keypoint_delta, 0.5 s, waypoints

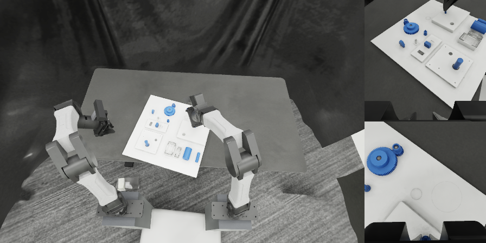R 75 917 495, -19 86 48, 93 0 37, 10. L -326 855 432, 71 65 28, 37 -1 -93, 26. Camera 961, 1 87 49, 100 -1 0

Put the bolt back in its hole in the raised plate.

R508516477498476536479476528 L500500500498500504502500496
